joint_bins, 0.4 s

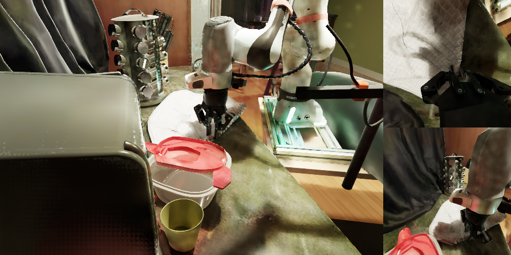R joints 25 1 24 -143 -3 147 -14, 307 355 26, 2 0 -100, -91 41 -1, 26. Camera 262 1035 455, 14 -85 -51, -99 -16 -1

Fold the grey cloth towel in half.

128 128 129 128 127 127 130 1
